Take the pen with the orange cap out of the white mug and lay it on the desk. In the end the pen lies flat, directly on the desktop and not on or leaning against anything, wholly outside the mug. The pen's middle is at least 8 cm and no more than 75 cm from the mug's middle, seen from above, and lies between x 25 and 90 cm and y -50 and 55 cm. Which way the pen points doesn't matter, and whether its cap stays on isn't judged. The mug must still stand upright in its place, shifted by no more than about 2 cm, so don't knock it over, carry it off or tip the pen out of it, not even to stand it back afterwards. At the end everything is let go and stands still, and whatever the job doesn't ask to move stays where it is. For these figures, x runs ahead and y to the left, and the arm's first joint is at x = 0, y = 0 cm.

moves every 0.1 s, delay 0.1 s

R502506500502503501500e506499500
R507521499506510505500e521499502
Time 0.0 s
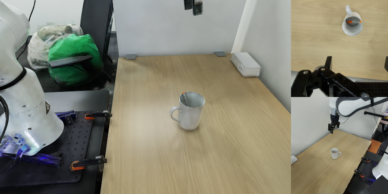C539 R532538382519597488496513599089e402459363

R514543498512522511500e544499503
R522567496517534517500e569501502
R529586494520544522500e591507501
R534598493521551525500e605515498
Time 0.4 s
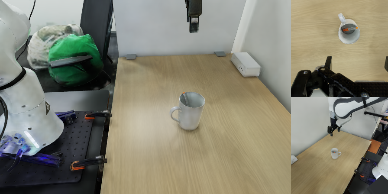C539 R532550380507600496517503599089e412459363

R534601492519553527500e609524495
R532596492516551526500e601531493
R527581494512544522500e585533491
R522556499508532516500e560527492
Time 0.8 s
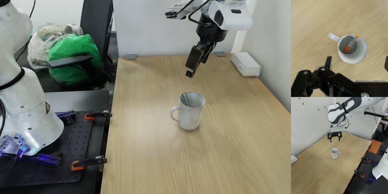C539 R538581376484597517563496577089e438464361

R517528503505520509500e535517495
R513507506503511504500
R509495507502506501500
R506491506501504500500
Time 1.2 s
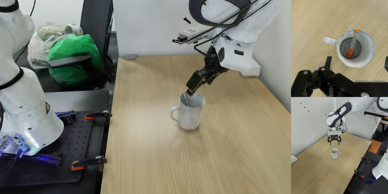C539 R541593375478594526577500563089e451470359

R504492505501503500500
R502493504
R501494503
R499496502
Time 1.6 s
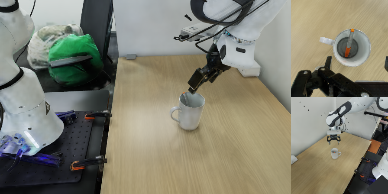C539 R543592376480594527579500561089e451470359

R498497501
R498498500
R498499500
hold
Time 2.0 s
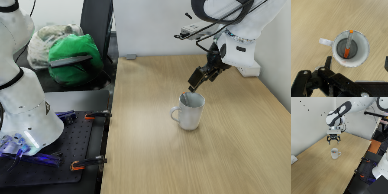C539 R543591376479594527579500561089e451470359

hold
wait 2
R497504501500500500460
R496508502500501500460
R493517505500501500460
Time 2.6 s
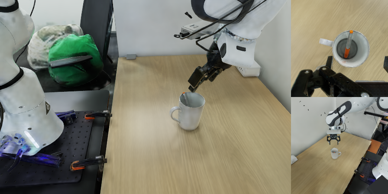C539 R542591376479594527579500561081e451470359

R491526508500502500460
R491533509499502499460
R492538510499503499469
R494540510499502499479
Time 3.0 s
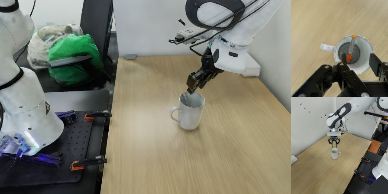C539 R539596378478593528580501560039e451470360

R495541510499501499489
R497539509
R498537509
R499533508
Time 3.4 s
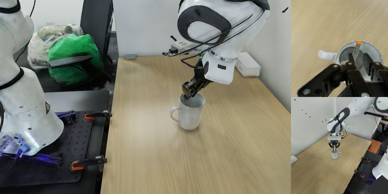C539 R536606381478593528581501559023e454472360

R500530507
R501524505
R502519504
R502514503
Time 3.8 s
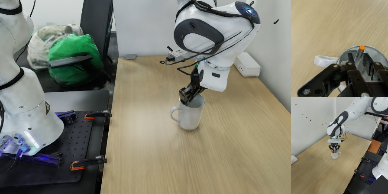C539 R535612383478593528581502558023e457474361

R503511502
R503510501500500497477
R503509501500500497477
R502509501500499498480
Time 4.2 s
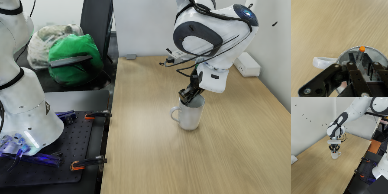C539 R535613383478593528582501558015e458475361

R502508501500499498490
R502507500500499498491
R502507500500499498491
R501502500
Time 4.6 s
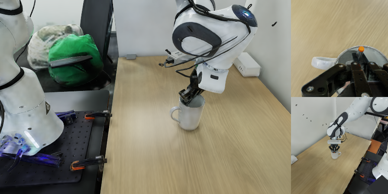C539 R536614384479594528582500557009e458475361

R500496500
R500481500
R500466500
R500447500
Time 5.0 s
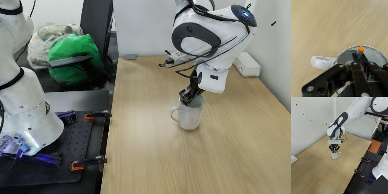C539 R536613384480594528582500558009e457474361

R498432499
R497423498
R496421496
R495432494498501502491
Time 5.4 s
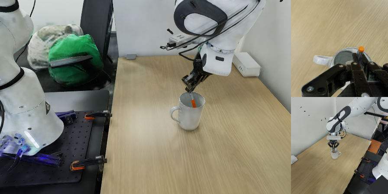C539 R537598385481594530581497559009e450470361

R495444493497501502491
R495465491497500502491
R496480490496500503491
R496490490496500503491
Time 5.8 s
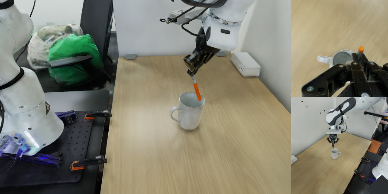C539 R537584386482593531581496559009e442466361

R497493490496501503491
R497493490496501503491
R497493490496501503491
R499493492497500502491
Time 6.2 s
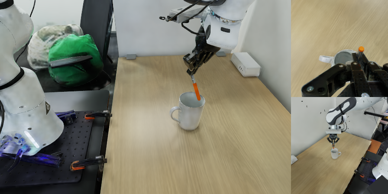C539 R536583385481594530581498559009e442465361

R500494495
R500495498
R499498499
hold
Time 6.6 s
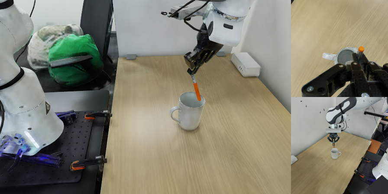C539 R536581384480594528581500559009e442465361

hold
hold
R506500502498501498491
R513500504495502497491
R527502507490503494491
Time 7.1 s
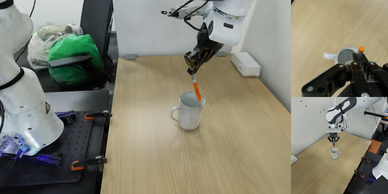C539 R536581383480594527581501558009e442465361

R540503512486504491491
R548508515484504490491
R553512518484504489491
R555518517484505489491
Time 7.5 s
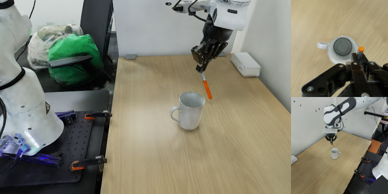C539 R545580384488598513583503555009e443466363

R556521516485505490491
R555525515485505490491
R554528514485505490491
R552532514484504489491
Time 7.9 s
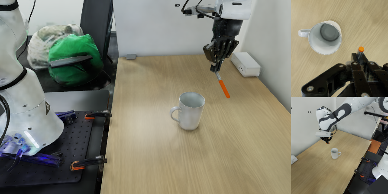C539 R558583387498600495586504550009e451470367

R551536514484504489491
R547540514484504489491
R544543514484504490491
R540547513484504490491
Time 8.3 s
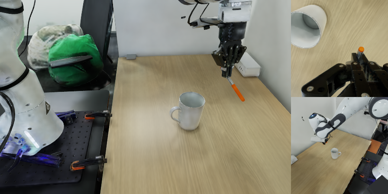C539 R569591389507597477589505545009e460478374

R538549512484504489491
R534552511484504489491
R530553511484503489491
R526555510485503490491
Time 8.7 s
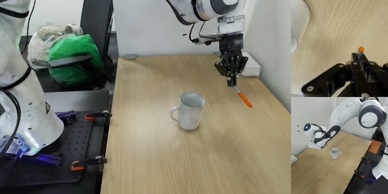C539 R577602390514590459592503539009e468487382

R523555509486502491491
R520556508489501493491
R517555507492501495491
R514552506495500497491
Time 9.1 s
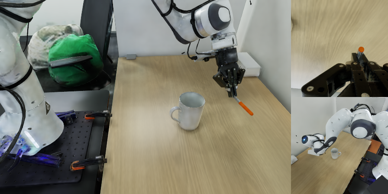C539 R582616391519582446594501535009e473499391

R512550505497499498491
R510543505
R508539505
R507531506
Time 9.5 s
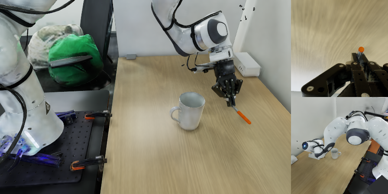C539 R584627391520579443594501534009e477508394

R505524506
R504518506501497500531
R503515506501497500531
R503513506501498500530
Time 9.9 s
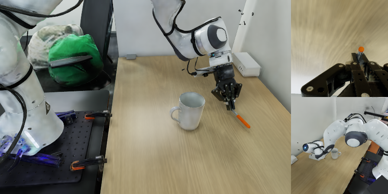C539 R584631391520579442594500534015e478512395

R502513506501498500520
R501507507501498500540
R500501507501498501540
R499484510501498501540
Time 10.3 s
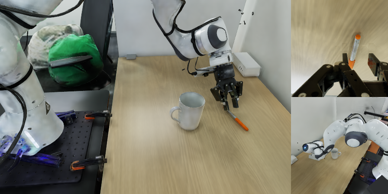C539 R585631392521579442594500534045e478512395

R497467511501498501539
R493451512501498502530
R489441513500498503520
R485447511501499504510
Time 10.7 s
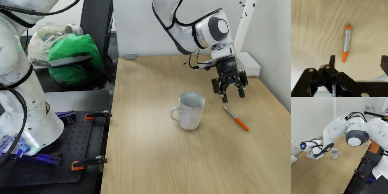C539 R588622395524579443594497535083e476509395

R481458509501499504500
R480478505501499505500
R480494502502499506500
R482504500502499506500
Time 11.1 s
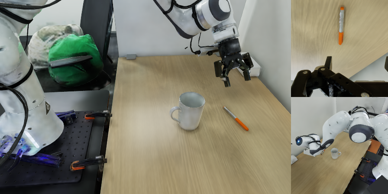C539 R588607397525578442594496535089e473501395

R484507500502499506500
R485507501502499505500
R486506502502499505500
R488504502502499504500
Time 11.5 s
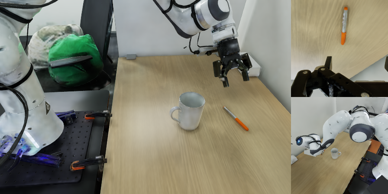C539 R586608397523578442594498535089e472500395

R492502503502499503500
R495500502
R499500502
hold
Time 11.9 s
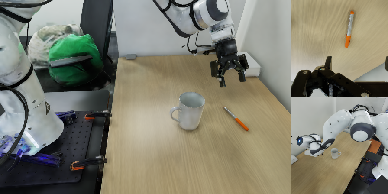C539 R583608397521580443593501536089e471499395

R502501501
R502502500
R502502500
R502501500
R502501500
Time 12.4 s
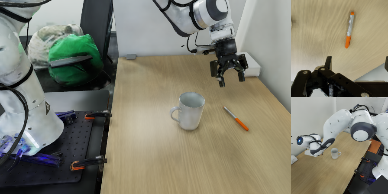C539 R583608398521580444593501536089e471499395

R502501500
R502501499
R502501499
R502501499
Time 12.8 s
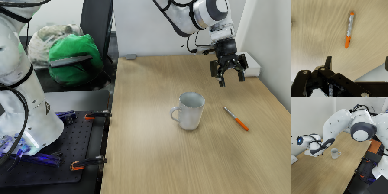C539 R583608398521580444593500536089e471499395

hold
hold
hold
hold
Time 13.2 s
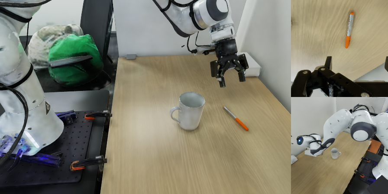C539 R583608397521580444593500536089e471499395

hold
hold
hold
hold
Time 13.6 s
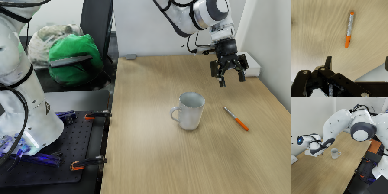C539 R583608397521580444593500536089e471499395

done
